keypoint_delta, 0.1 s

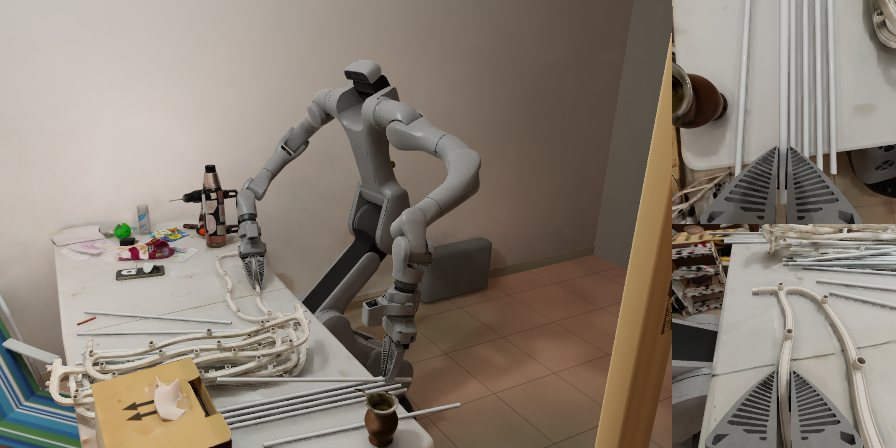R -281 922 1900, 18 71 -68, -96 0 -26, 15. L 130 870 1266, -14 99 -8, -32 3 95, 9. Base. Camera 941, 0 34 94, 100 0 0

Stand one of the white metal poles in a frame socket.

R500500500494500498506500502 L508498515490497489484498506 B500500500
